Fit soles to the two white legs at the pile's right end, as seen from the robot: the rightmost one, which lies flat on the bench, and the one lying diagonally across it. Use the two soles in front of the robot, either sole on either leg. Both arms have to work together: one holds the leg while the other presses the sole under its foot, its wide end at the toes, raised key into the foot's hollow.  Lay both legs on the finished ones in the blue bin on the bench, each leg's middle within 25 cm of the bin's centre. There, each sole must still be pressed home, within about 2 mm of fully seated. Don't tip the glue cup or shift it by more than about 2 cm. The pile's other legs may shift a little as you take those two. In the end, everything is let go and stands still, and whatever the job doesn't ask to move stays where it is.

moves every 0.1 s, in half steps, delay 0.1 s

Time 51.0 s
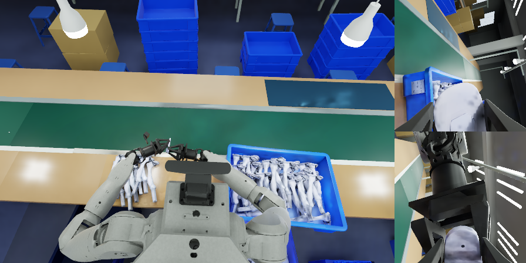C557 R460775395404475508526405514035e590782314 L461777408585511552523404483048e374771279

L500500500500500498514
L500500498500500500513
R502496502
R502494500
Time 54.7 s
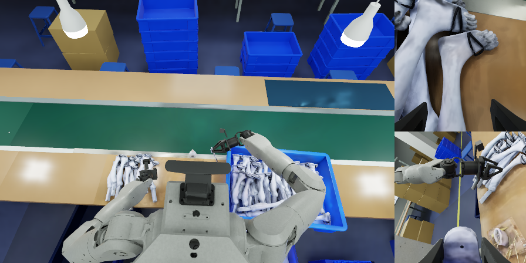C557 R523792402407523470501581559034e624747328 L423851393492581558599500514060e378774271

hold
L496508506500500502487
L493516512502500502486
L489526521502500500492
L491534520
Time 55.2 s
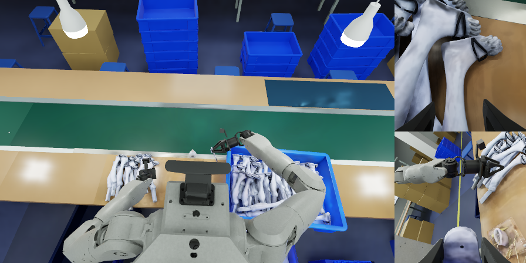C557 R523792402407523470501581559034e624747328 L421852395491580559599501515045e378774272

L495540514
L496542510
L502540502
L502538498e524518499
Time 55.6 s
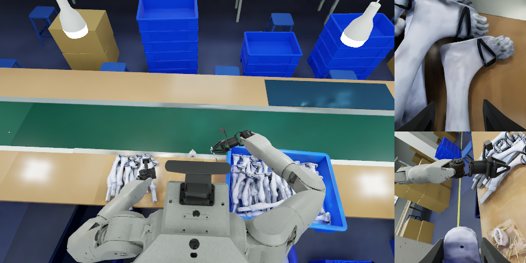C557 R523792402407523470501581559034e624748328 L420860398491580559599500514045e381776275

L502526500e520514497
L504520498
L502512496
L498508494
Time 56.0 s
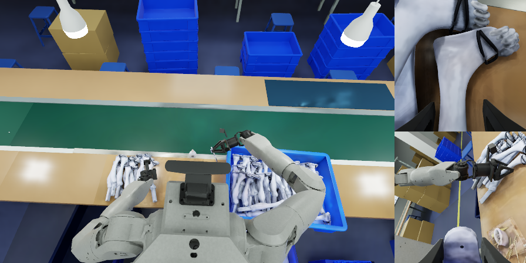C557 R523792402407523470501581559034e624748328 L421864398491580559599500514045e384779275

L498508494
L496508494
L498508494
L498508494
L498506496
L496506496
L496506496498500502460
L498504498498500502460
L502500500500500500468
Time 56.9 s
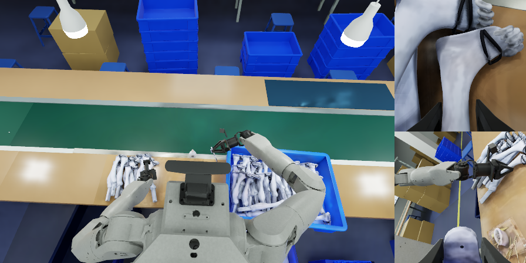C557 R523792402407523470501581559034e624748328 L420864399491580559599501515029e384779275

L506498498500500498475
L504498498500500500475
L504498500500500500475
L502482500
L502466500
L504432502
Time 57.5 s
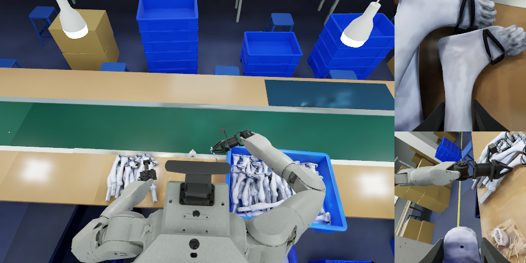C557 R523792402407523470501581559034e624748328 L420864398490581558599501515026e383778275

L496404506
L514378507510510506490
L536366506516522509490
L570378499525538517490e469474485
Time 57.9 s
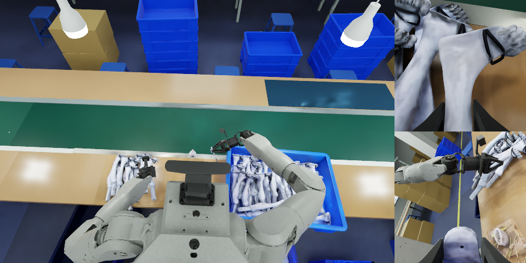C557 R523792402407523470501581559034e624748328 L422846398491579560599502511026e378774273

L590396492531548525490e474476491
L603420485533552525490
L611428485531554523490
L592418504537552526490
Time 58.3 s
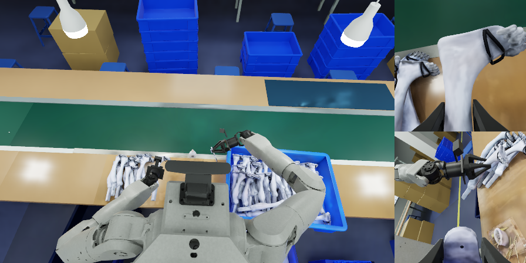C557 R523792402407523470501581559034e624748328 L442830393504567574596518479026e372769272

L589408518541550526490
L597412514541552524490
L600420508539552524490
L604420505537552524490e498494544
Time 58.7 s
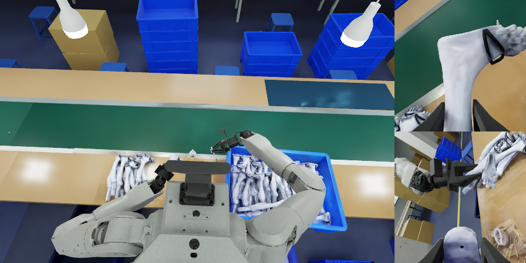C557 R523792402407523470501581559034e624748328 L461817392523549584577544454026e368764280

L607416509539552524490e504498550
L611416513539550524490
L621420511537550520490
L579436514527530511490
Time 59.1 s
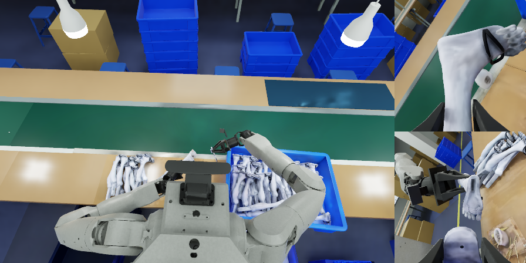C557 R523792402407523470501581559034e624748328 L482807391546538581547567442026e368764289

L573448525518516505490
L581462528512512503490
L581474524508510502490
L561474523506504498490
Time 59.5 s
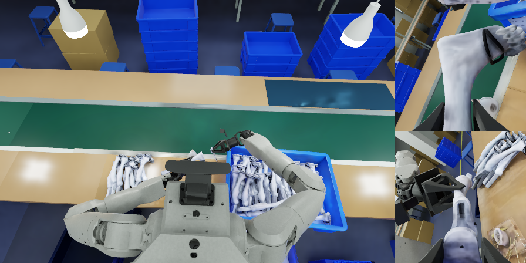C557 R523792402407523470501581559034e624748328 L498801393554533577535574443026e374767297

L527480519e526522507
L509486512e512512499
L500490506
L500496500
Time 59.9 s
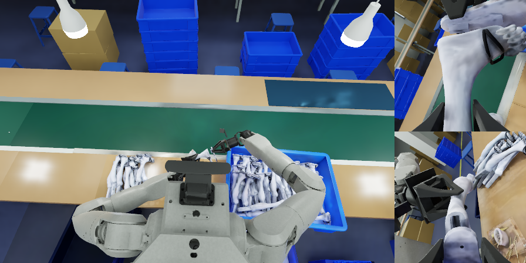C557 R523792402407523470501581559034e624748328 L503797396555531577536575444026e379771300

L500494502
L500492504
L500492504
L500494502
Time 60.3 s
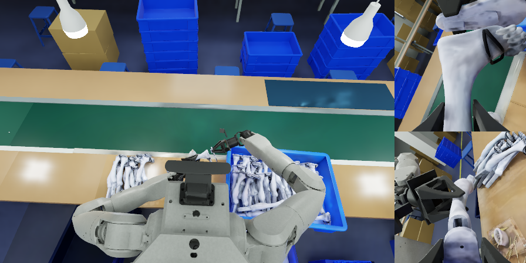C557 R523792402407523470501581559034e624748328 L503798396555532577535575444026e379771300

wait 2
R494500496498502502490
R488502495496504504490
R486504493
R486504493
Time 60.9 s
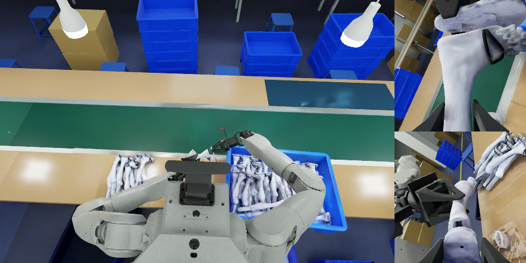C557 R522792402407521472501581558034e624748328 L503798396555531577535575444026e379771300

R484504491
R482502493e498494508
R480504493e496494510
R480510493498498500490
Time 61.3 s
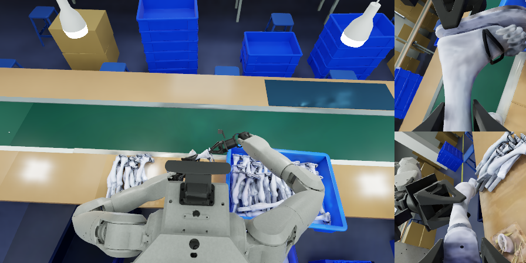C557 R519793400406520472501582557034e624748328 L503798396555532577535575444026e379771300

R476508495498496502490 L502496502
R468514491498494504490 L504496500
R457520488496492506490 L506496498
R449520484494492508490 L508494498
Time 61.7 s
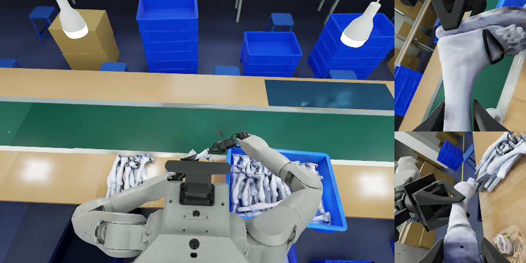C557 R517794401406520471500582557034e622749330 L501799397553532578535576445026e378771300

R443524479494490508490 L514492493
R437524473494488508490 L520486491502504494490
R437522473494490508490 L524480491504506494490
R439522473494490506490 L526476491506506494490
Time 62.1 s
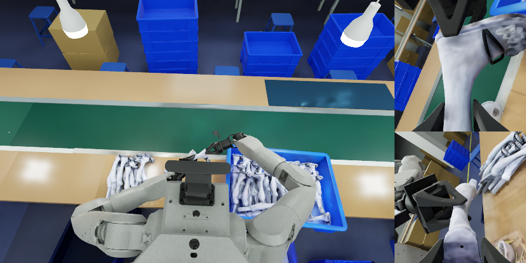C557 R513798402407516467494583556034e617751333 L499802397551535579535575444027e378770300

R443516471494490506490 L532470491506508492490
R447512468494492504490 L536466490506510490490
R449506468496492504490 L540462490507510488490
R453504468496492504490e482506509 L542462488507510488490
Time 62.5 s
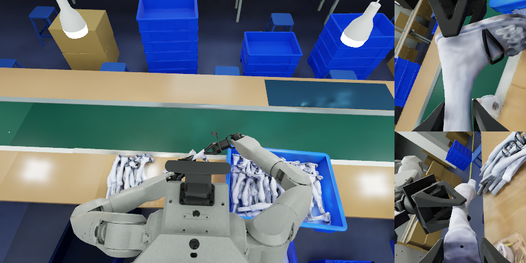C557 R511800402407514466493583555034e614753334 L497804397549537579534575444027e378770299

R479488475498498500490 L542460488507510488490
R507470482502502494490 L542460490507510488490
R525460485504504494490 L542458490507510488490
R534460492504504494490 L534466492506508492490
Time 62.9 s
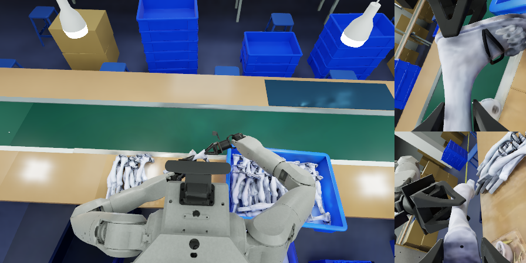C557 R513798401407518469497582557034e618750333 L499802397551534579535575444027e378770299

R518476495 L522480495502506496490
R506492498 L512490495
R498500498 L504498498
R496500498
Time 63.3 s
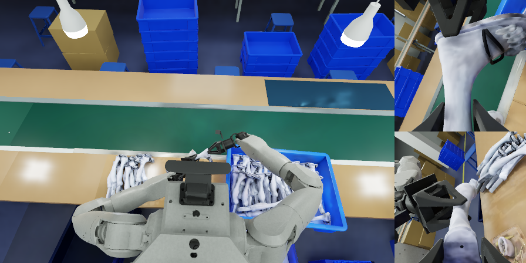C557 R516793400407520470499582558034e622747330 L502798396554531578536575445027e379771300

R496502498
R496502498
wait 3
R498500498500500500528
R498500498500500500528
R498500498500500500526
R504498500498500500507 L492508504
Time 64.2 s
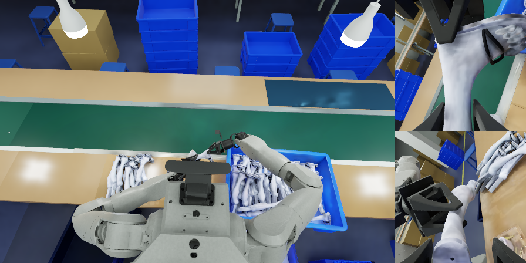C557 R515794400407520470499582558058e622748330 L504797395556531577535575444027e379771300

R508500504 L488510509
R506500504 L490508506
R504500502 L492504504
R533494511
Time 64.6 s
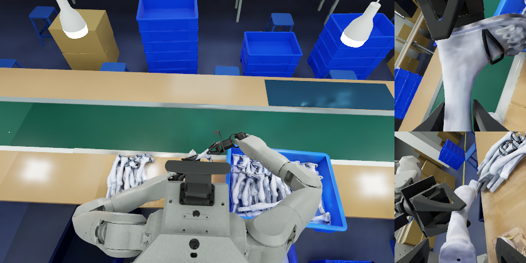C557 R515793400407520470499582557061e622748330 L503798396555531577535575444027e379771300

R559488519
R596476532508506500500 L526500497486502501490
R620462543518510501500 L552498492470502499490
R628440540530514505500 L591486486452504496490
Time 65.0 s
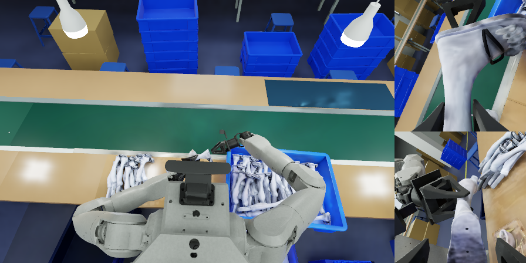C557 R525791401406518470498582558061e626745328 L504800395554538575534571439027e381772302

R624432536538518506500 L619470483446508494490
R615426525542520508500 L633468482444508495490
R613428519542520508500e557470429 L634468486446508494490
R611424517542520508500e551472430 L637482476448508496490e602490622
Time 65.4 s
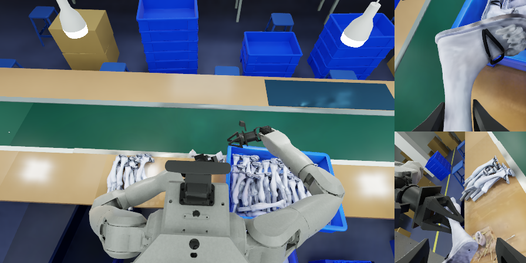C557 R548776410403519487502563578061e637736319 L524798391557562554533543416027e396778314

R611438511540520508500 L647492465452508496490e580436671
R609444509540520508500 L654498457460508500490e582416681
R609434517542520508500 L668502452460508502490e608420671
R609424519544520508500 L688506446466508502490e639440650
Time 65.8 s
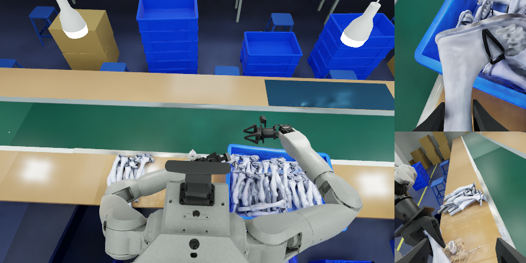C557 R569762413401513505510537592061e646730308 L541798387560570538531524408026e408776329

R609424519544520508500 L707508431470510501490e666458621
R599434518538520506500 L713510418480510501490e678476588
R587444514532516505500 L708512415488510501490e681490556
R560468507522510503500e507498480 L700518413494508498490e678498532
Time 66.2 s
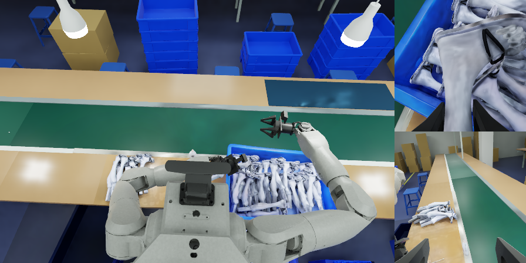C557 R588746417402504521521508597061e651724300 L564800380561574528529512405026e425772343

R544478506516508503500e503504486 L696520409498508498490e675500516
R518496501506504504500 L694524409500508496490e674498504
R502510496 L692526409502508496490e672494496
R500506498 L682542414502508496490e666492487
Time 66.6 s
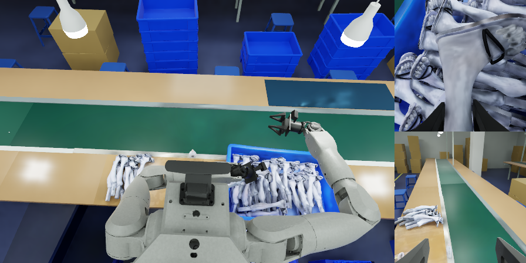C557 R596741418403500526526499597061e652723297 L589805370562574526526511404026e447772346

L674558416504506496490e661492475
L629580436502506496490e619498471
L582596458e579506468
L535582480
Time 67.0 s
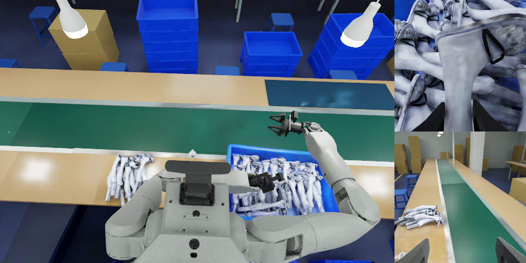C557 R596742418403500526526500597061e652723297 L612815360565572525524512404026e467771343

L502558496
L498528504
L502506502
L504498494
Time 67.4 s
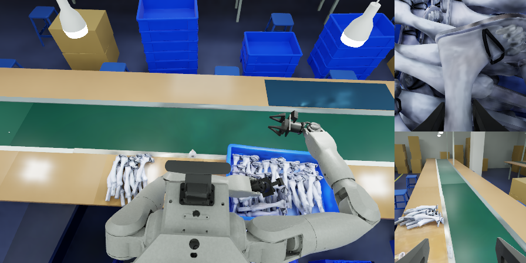C557 R596742418403500526526500597061e652723297 L613826359564573525524512404026e471772341

L506496492
L506496492
L506496492
L504498492
L504498494
hold
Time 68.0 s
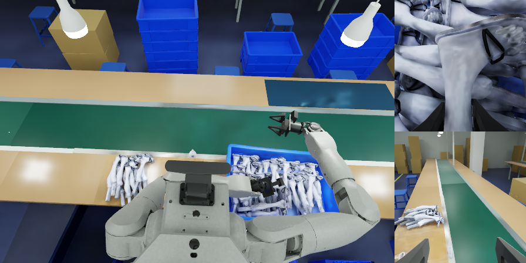C557 R596742418403500526526500597061e652723297 L614825358564573525523512404026e471772340

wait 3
L500506500
L500512500
L498516500
L498518500
L498520502
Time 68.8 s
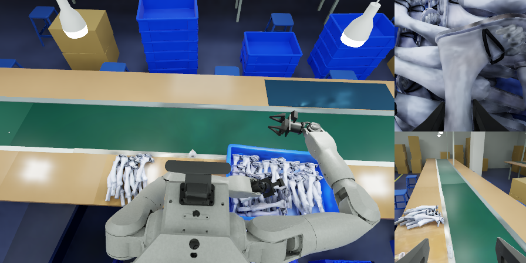C557 R596742418403500526526500597061e652723297 L614826358565572524523512403026e471773340

L498516502e501512484
L498516500e501514482
L498520496
L498520496
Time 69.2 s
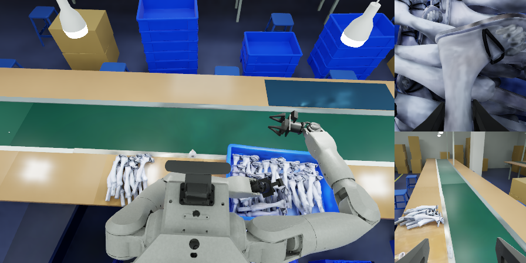C557 R596742418403500526526500597061e652723297 L614828359565572525523512404026e472774338

L498518500
L498516502
L496518502
L496520502e501512482
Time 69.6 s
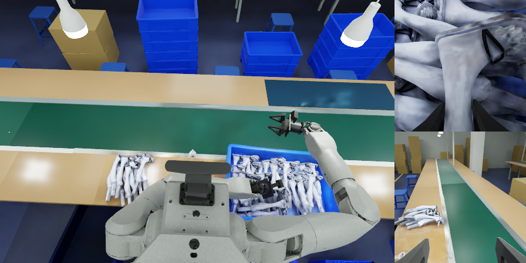C557 R596742418403500526526500597061e652723297 L615830358565572524523511403027e472775337

L494524502e501514480
L492528502
L490530502
L500500500500500500490
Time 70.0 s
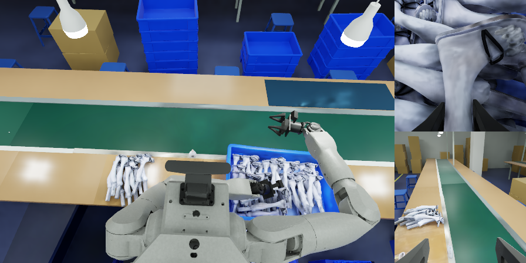C557 R596742418403500526526500597061e652723297 L616831358567570524523511403027e473776335

L500500500
hold
L496506500
L494508500500500502530
L494508500500500502530
L496506502500500502527
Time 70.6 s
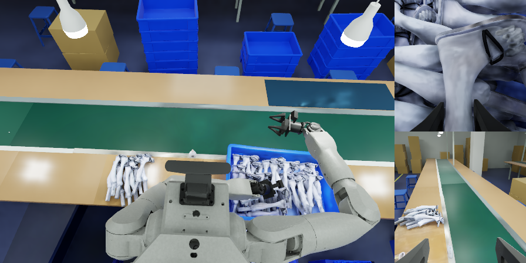C557 R596742418403500526526500597061e652723297 L616831358567570524523511403038e473776335

L498504500500500500507
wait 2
L498504502
L494486500
L490470498
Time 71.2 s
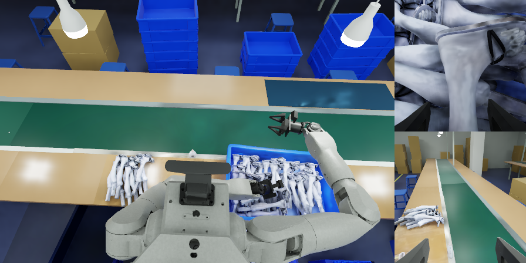C557 R596742418403500526526500597061e652723297 L616831358567570524523511403055e472776335

L482440495
L478416497
L476404499
L474404499
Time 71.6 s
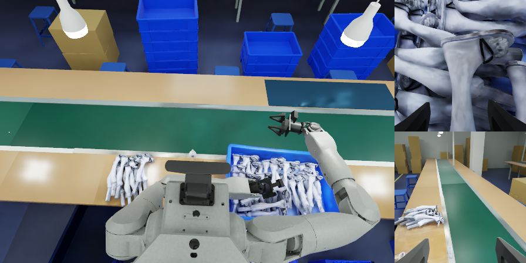C557 R596742418403500526526500597061e652723297 L613820356567571524523511403055e468776337

L478430499
L484450497
L492478500e493482524
L496494500e497482522
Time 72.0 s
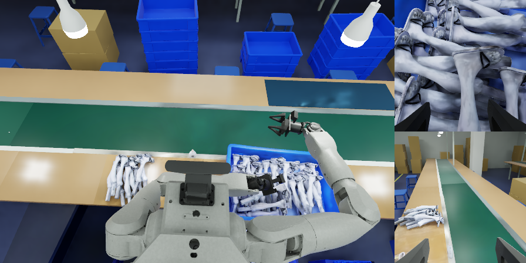C557 R596742418403500526526500597061e652723297 L609807355567570524523511403055e464775339

L500496506
L501490512
L500496504
hold
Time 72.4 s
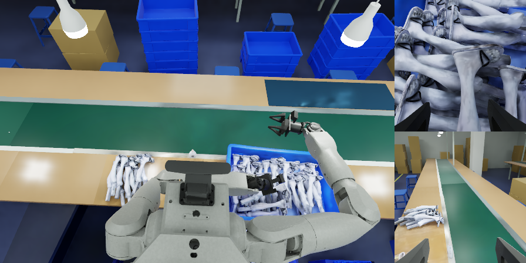C557 R596742418403500526526500597061e652723297 L609807356567571523523511403055e464773342

hold
hold
hold
hold
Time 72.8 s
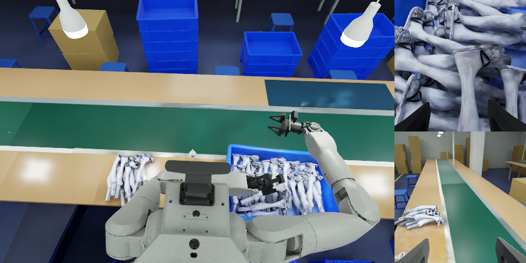C557 R596742418403500526526500597061e652723297 L609807356567571524523511403055e464773342

hold
hold
hold
hold
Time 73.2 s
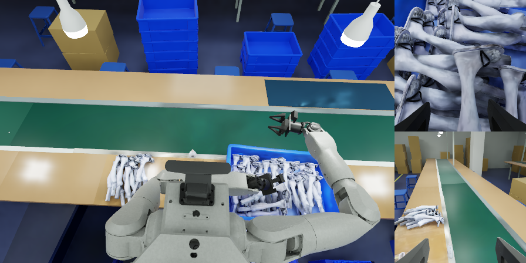C557 R596742418403500526526500597061e652723297 L609807356567571524523511403055e464773342

hold
hold
hold
hold
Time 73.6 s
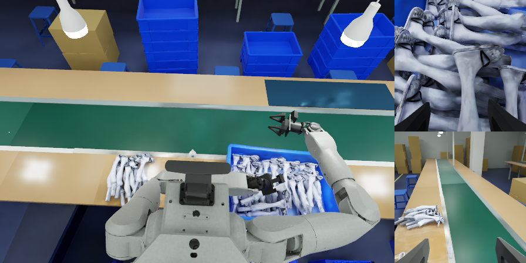C557 R596742418403500526526500597061e652723297 L609807356567571524523511403055e464773342

done
